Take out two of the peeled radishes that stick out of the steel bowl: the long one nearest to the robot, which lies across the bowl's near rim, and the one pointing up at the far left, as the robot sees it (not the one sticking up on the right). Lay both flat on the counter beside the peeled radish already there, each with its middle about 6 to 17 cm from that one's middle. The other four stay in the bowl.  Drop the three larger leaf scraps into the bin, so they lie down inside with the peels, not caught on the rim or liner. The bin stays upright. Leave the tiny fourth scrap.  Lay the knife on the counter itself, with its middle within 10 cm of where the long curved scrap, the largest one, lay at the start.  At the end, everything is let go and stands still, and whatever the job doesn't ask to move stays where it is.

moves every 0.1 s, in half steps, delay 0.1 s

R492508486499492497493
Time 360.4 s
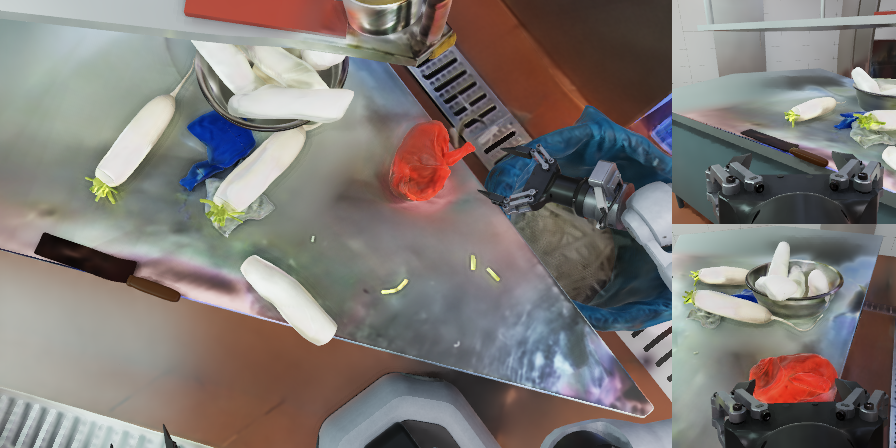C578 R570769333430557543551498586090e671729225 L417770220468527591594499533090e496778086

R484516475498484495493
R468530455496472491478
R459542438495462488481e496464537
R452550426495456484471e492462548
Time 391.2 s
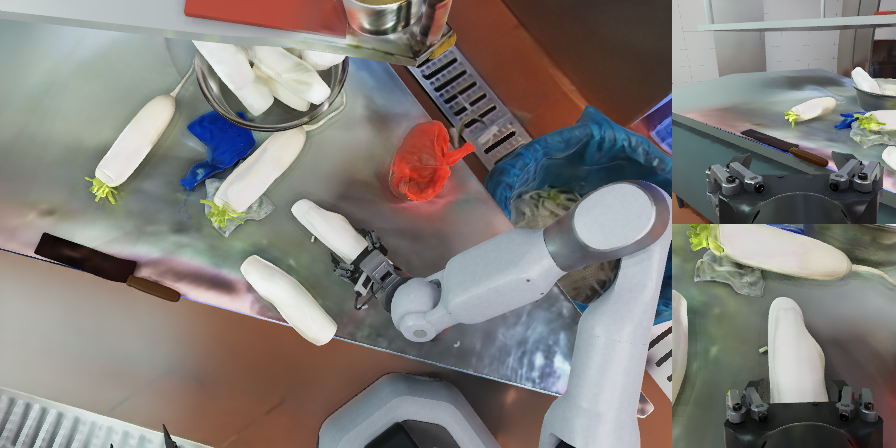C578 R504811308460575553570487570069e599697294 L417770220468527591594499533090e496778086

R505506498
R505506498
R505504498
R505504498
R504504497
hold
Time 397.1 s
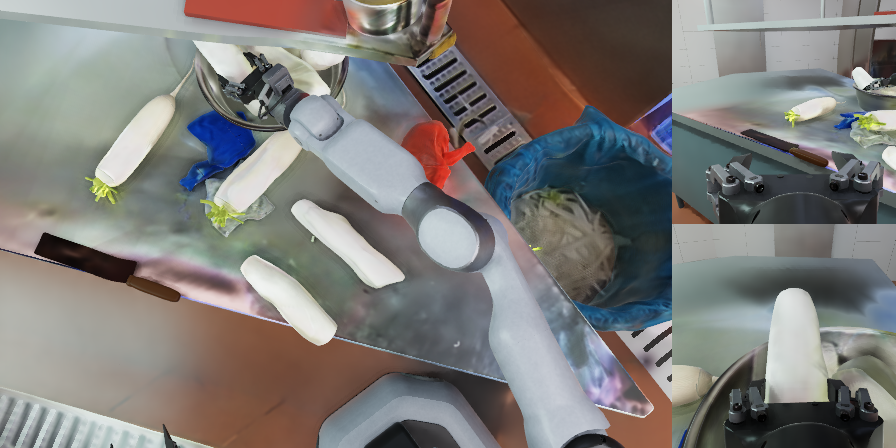C578 R445793399438546564571498570064e553726292 L417770220468527591594499533090e496778086

R506434489514502503490
R506436485514504503490
R507438483514504503490
R509432480513502501490
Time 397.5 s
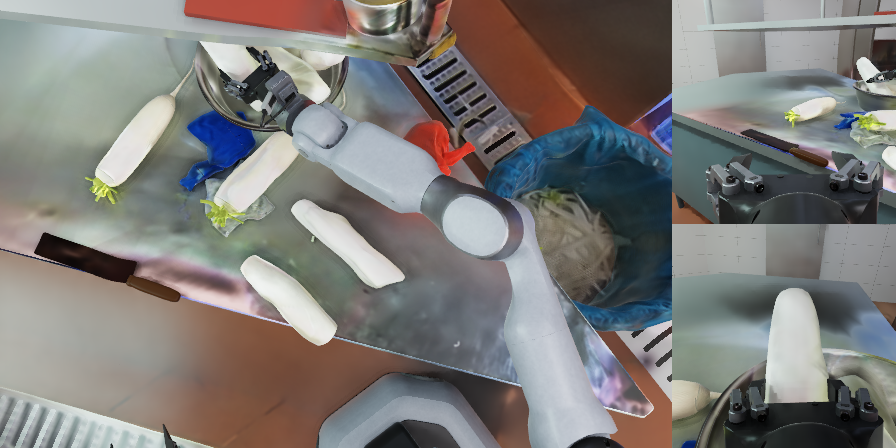C578 R448782397440539570574493567064e560717295 L417770220468527591594499533090e496778086

R512428479512502500490
R514420471508500498490
R514418462
R521420441501496494490e564438501
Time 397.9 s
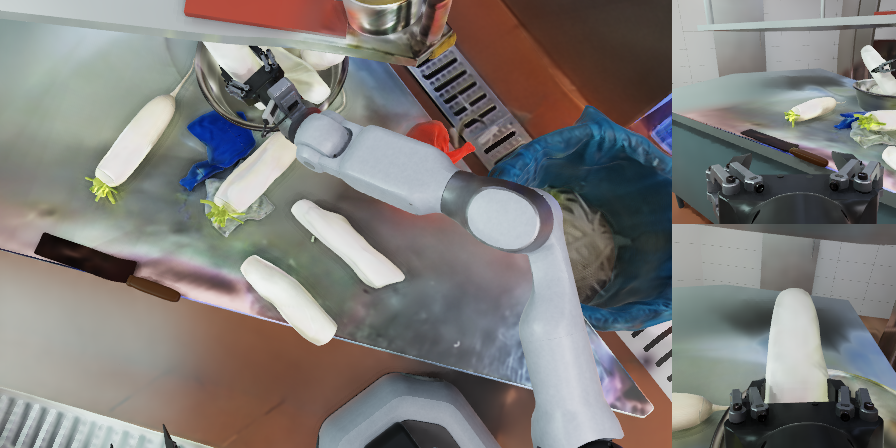C578 R451770392442535573575488565064e568707295 L417770220468527591594499533090e496778086

R528426424498494492490
R530458396490494492490
R533484379484496491490
R535520366477498487490
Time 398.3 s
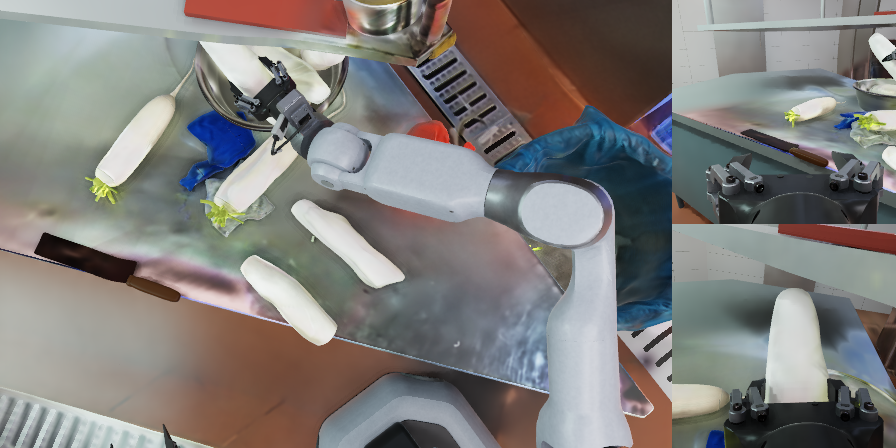C578 R459760376443542571573486567064e581696295 L417770220468527591594499533090e496778086

R537530367473500487490
R537532370471500486490
R541532372471502486490e541494495
R540530374470502488490e536500497
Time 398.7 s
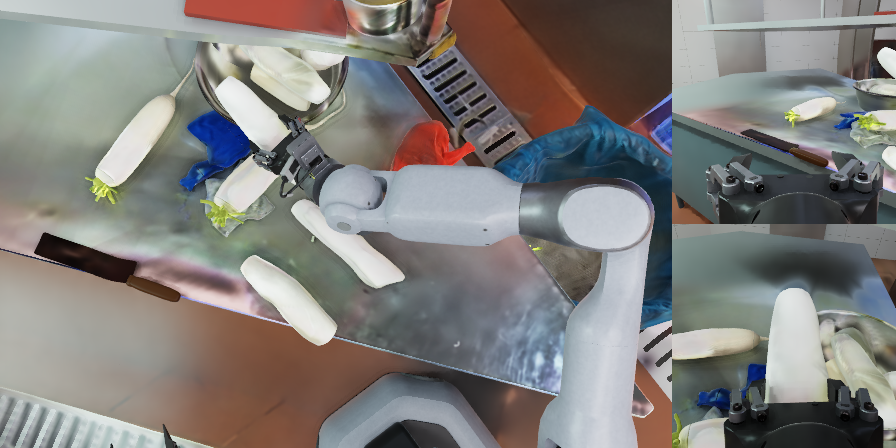C578 R468769351450561561573492568064e590691293 L417770220468527591594499533090e496778086

R538534373470500488490
R540534374471500486490
R542534375473500487490
R541534376472498489490
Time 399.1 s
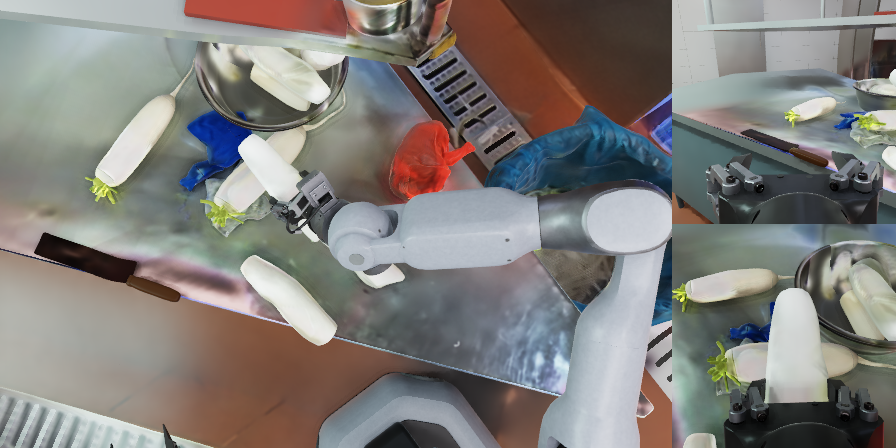C578 R477778325458578546574500567064e595691293 L417770220468527591594499533090e496778086

R543536376470498488490
R537546395475498488490
R529558411480498491490e504540514
R519574444488500493490e498558520
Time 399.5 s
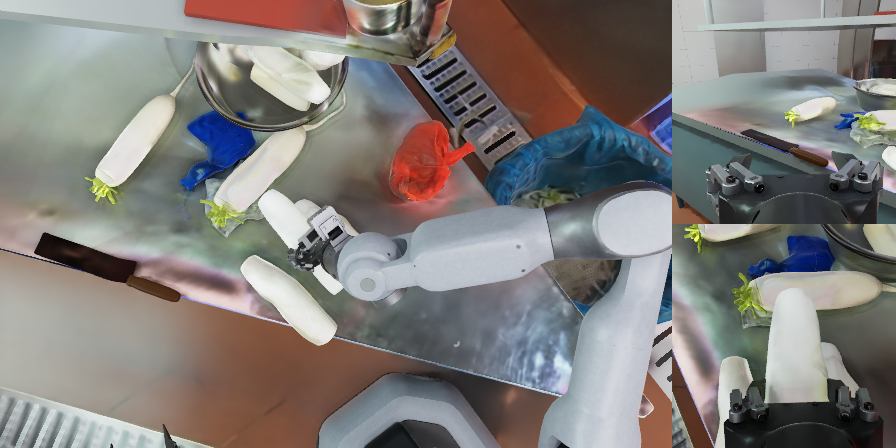C578 R485787303465588530574507566064e597692293 L417770220468527591594499533090e496778086

R509582466492498498490
R501564489
R501546494
R498520499
